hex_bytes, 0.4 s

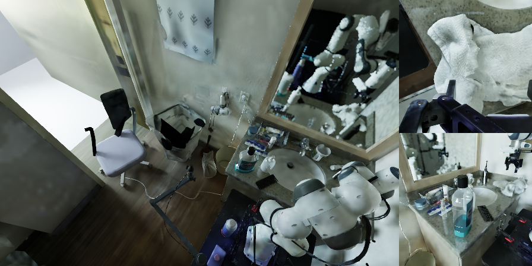R 832 1057 314, 1 100 0, 81 0 58, 87. Camera 1229, 0 80 59, 100 0 0

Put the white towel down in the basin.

7D77E4A608047FF77A017
